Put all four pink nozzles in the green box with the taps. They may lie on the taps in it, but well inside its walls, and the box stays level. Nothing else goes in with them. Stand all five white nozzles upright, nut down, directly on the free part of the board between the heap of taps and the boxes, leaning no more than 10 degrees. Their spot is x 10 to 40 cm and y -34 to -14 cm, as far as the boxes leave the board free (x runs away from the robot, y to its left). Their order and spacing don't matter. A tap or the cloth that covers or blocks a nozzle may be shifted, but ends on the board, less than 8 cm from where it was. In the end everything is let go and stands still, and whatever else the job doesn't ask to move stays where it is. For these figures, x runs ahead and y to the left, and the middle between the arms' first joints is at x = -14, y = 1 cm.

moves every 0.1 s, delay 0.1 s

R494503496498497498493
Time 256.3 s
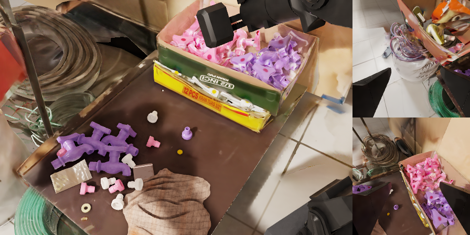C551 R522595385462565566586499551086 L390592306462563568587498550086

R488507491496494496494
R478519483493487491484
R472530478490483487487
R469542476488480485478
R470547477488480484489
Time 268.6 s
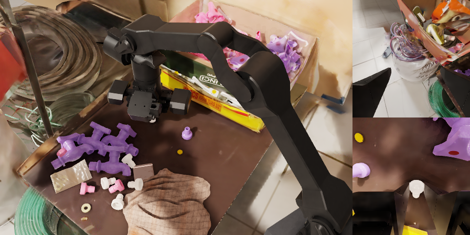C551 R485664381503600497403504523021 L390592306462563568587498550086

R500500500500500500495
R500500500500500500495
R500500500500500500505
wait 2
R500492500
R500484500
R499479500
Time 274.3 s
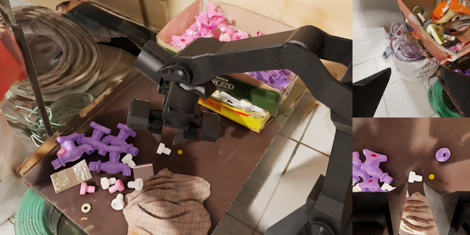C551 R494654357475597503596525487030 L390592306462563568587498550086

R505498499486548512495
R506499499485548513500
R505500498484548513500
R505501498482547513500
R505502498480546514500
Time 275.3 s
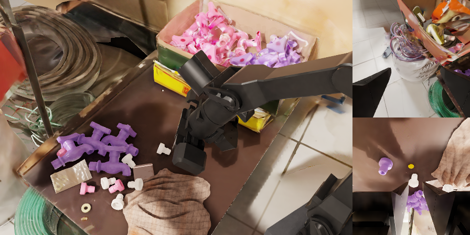C551 R498655356451586511479501402025 L390592306462563568587498550086

R500500500498503501500
hold
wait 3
R496506500
R492512501500502500500
R487517502
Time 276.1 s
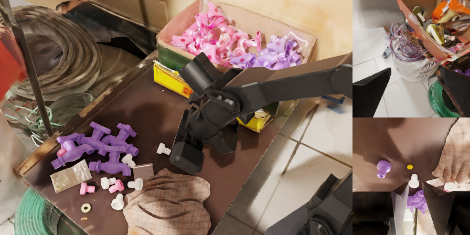C551 R498656356450586512475498403025 L390592306462563568587498550086

R486521504
R490517503
R493509502
R497503501
hold
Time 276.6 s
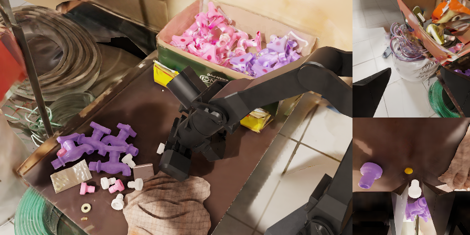C551 R493664357450586512473498404025 L390592306462563568587498550086

R500500501500501500495
R500500501500501500495
R500500500500501500490
R500500500500500500491
R500500500500500500492
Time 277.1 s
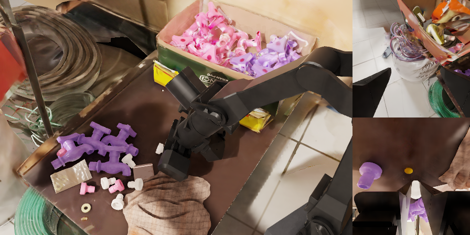C551 R493664357450586513472498404013 L390592306462563568587498550086

R500500500500500500494
R500500500500500500495
R500500500500500500495
R500500500500500500495
R500500500500500500495
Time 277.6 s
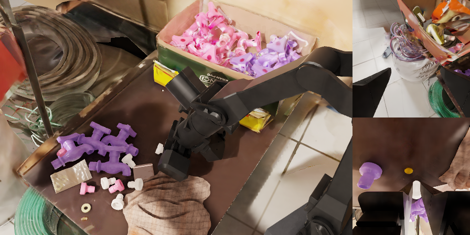C551 R493664358450586513472498404010 L390592306462563568587498550086

R500500500500500500505
hold
hold
hold
R502492499
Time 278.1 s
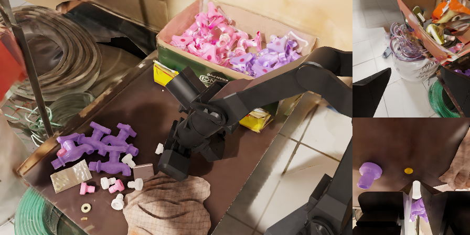C551 R493664358450586513472498404010 L390592306462563568587498550086

R505485498
R505480499
R505480499
R503488500
R501495500
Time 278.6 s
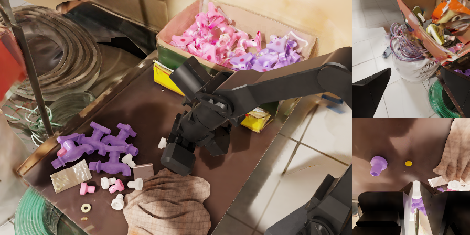C551 R495657357451586513472498404010 L390592306462563568587498550086

hold
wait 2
R499497502505495500500
R498496503510490499500
R496492507520480497500
R496490510528473495500
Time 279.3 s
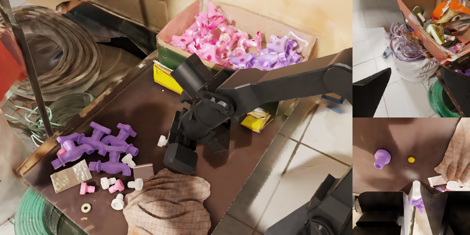C551 R494655358449585516482507402010 L390592306462563568587498550086

R494488513534468493500
R494489514536466492500
R493490515537467490500
R493492516538468489500
R492494517539469487500
